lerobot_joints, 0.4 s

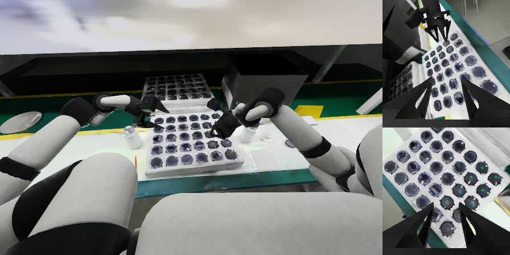R joints -15 39 -24 -142 39 84 -7, 448 -42 152, 33 45 -83, 79 -61 -1, 52. L joints 15 72 28 -135 26 -10 -73, 435 162 228, 12 -77 -63, -85 25 -46, 61. Torso joints 594. Base. Camera 64 61 568, 69 0 -72, -1 -100 0
{"right_j1.pos": -14.7, "right_j2.pos": 38.6, "right_j3.pos": -24.4, "right_j4.pos": -142.1, "right_j5.pos": 38.6, "right_j6.pos": 83.9, "right_j7.pos": -7.1, "right_grip.pos": 58, "left_j1.pos": 15.3, "left_j2.pos": 72.4, "left_j3.pos": 27.8, "left_j4.pos": -134.8, "left_j5.pos": 26.2, "left_j6.pos": -10.4, "left_j7.pos": -73.0, "left_grip.pos": 68, "t1.pos": 594.2, "forward.pos": 0.0, "left.pos": 0.0, "turn_left.pos": 0.0}

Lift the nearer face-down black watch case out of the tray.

{"right_j1.pos": -15.4, "right_j2.pos": 41.4, "right_j3.pos": -29.9, "right_j4.pos": -137.9, "right_j5.pos": 37.8, "right_j6.pos": 76.3, "right_j7.pos": -4.9, "right_grip.pos": 58, "left_j1.pos": 15.3, "left_j2.pos": 72.4, "left_j3.pos": 27.8, "left_j4.pos": -134.8, "left_j5.pos": 26.2, "left_j6.pos": -10.4, "left_j7.pos": -73.0, "left_grip.pos": 67, "t1.pos": 594.2, "forward.pos": 0.0, "left.pos": 0.0, "turn_left.pos": 0.0}
